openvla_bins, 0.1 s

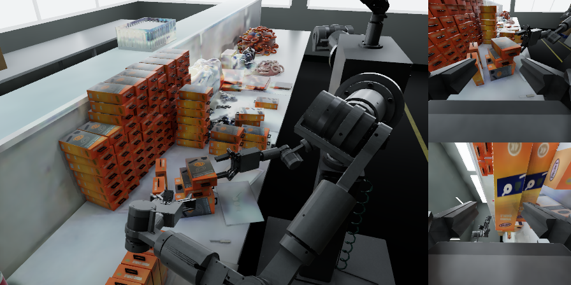R 7 107 1300, -90 20 -37, -2 86 51, 74. L -122 178 1050, 15 -15 98, 99 9 -14, 72. Camera 942, 0 -86 -51

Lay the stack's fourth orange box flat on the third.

126 121 122 128 128 128 255 128 128 128 128 128 128 254
